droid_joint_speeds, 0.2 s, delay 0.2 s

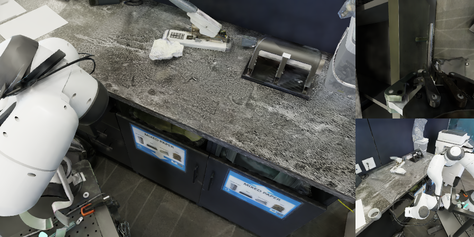R joints 28 64 60 -120 -107 109 27, 125 568 -100, 48 16 -86, -71 -50 -49, 13. Camera 284 -221 757, 27 51 -81, 88 -47 0

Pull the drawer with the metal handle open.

[0.00, -0.03, 0.02, -0.13, 0.00, 0.02, 0.12, 1.00]
